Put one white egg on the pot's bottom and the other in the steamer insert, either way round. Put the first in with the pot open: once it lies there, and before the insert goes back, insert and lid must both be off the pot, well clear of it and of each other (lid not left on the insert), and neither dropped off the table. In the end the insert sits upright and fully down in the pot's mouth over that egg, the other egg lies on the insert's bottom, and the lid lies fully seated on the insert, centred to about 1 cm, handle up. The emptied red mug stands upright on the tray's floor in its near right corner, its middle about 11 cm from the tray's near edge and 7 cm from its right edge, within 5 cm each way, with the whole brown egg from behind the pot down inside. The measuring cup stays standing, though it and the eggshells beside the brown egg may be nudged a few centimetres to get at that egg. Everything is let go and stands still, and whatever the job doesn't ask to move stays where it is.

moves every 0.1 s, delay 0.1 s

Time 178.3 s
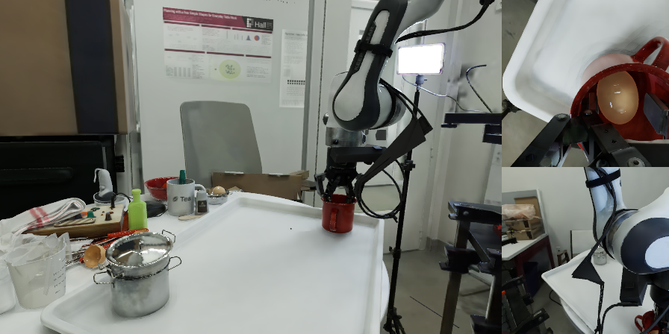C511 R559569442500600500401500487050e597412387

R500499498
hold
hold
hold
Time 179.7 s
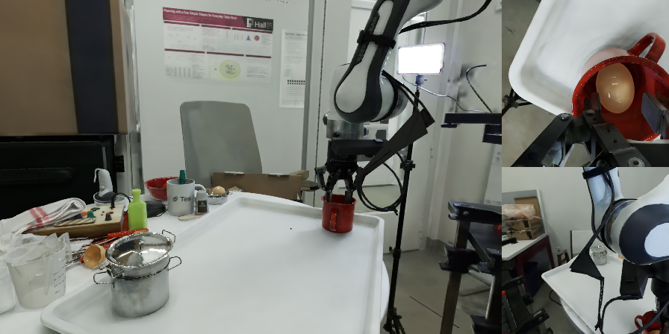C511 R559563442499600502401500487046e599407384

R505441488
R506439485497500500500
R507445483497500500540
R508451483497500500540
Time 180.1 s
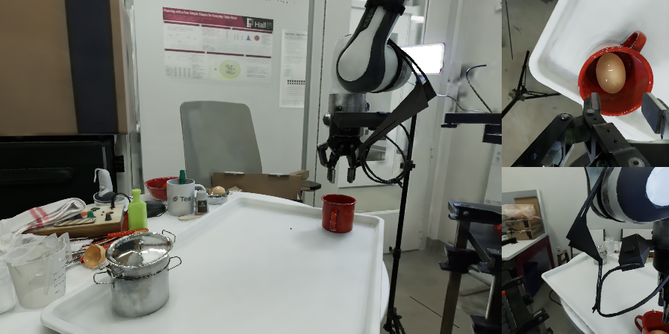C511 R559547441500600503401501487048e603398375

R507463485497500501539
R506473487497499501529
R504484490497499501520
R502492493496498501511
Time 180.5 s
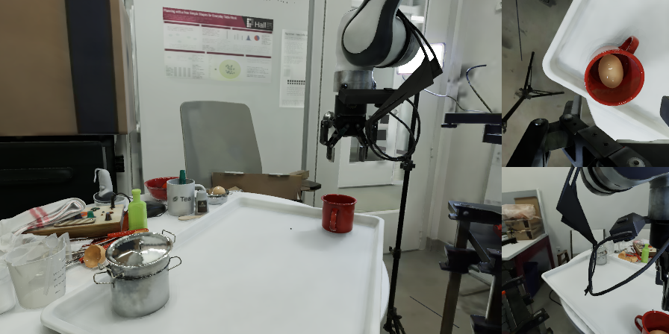C511 R561536439501600503401501489082e607391367

R500497495496498501500
R499499496497498501500
R499499497497498501500
R498499498497498501500
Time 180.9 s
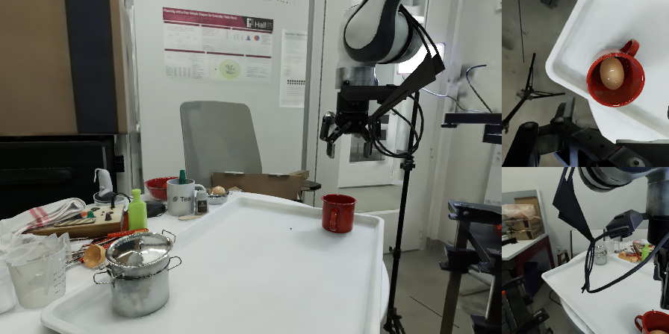C511 R562535437501600502401501489088e608390365

R499499499497498501500
R499498500
R499498502
R498498502
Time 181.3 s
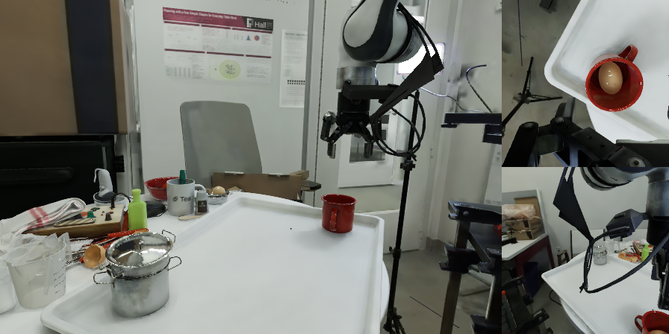C511 R562535436500600500401500487088e609390365

R498499502
hold
hold
hold
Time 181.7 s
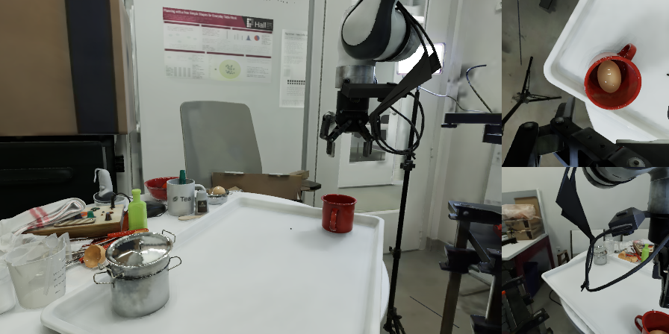C511 R561534437500600499401500487088e609390365

hold
hold
hold
hold
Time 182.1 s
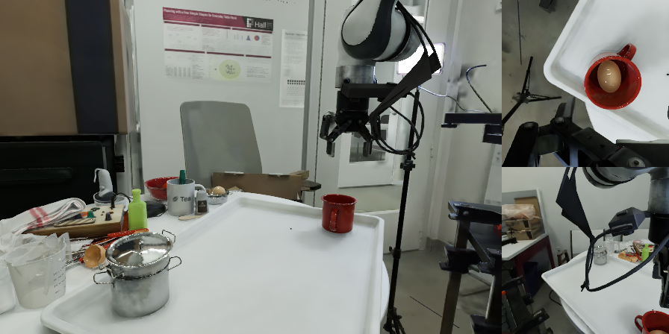C511 R561534437500600499401500487088e609390365

hold
hold
hold
hold
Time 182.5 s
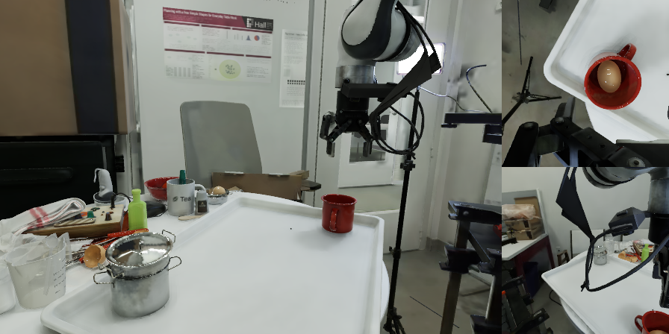C511 R561534437500600499401500487088e609390365

hold
hold
hold
hold
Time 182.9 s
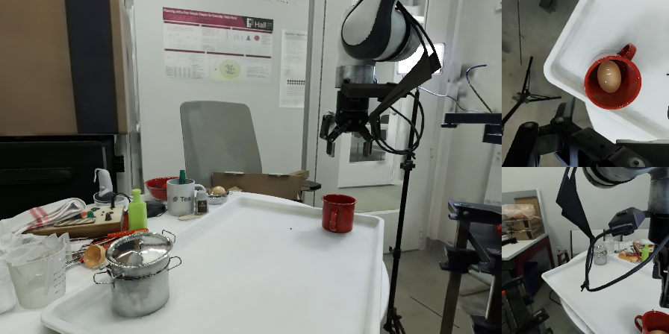C511 R561534437500600499401500487088e609390365

done
